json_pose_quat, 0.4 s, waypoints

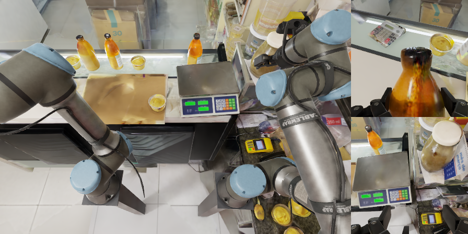R 371 -376 424, 50 -2 -87, -1 -100 2, 88. L 541 704 146, 60 22 -77, 35 -94 0, 83. Camera -170 -32 956, 51 1 -86, 2 -100 1
{"right": {"position": [0.371, -0.376, 0.424], "rotation": [0.009, 0.966, -0.003, 0.258], "gripper": 0.088}, "left": {"position": [0.541, 0.704, 0.146], "rotation": [0.058, -0.927, -0.166, -0.333], "gripper": 0.083}}

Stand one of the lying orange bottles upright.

{"left": {"position": [0.487, 0.684, 0.165], "rotation": [0.082, -0.864, -0.155, -0.471], "gripper": 0.044}}
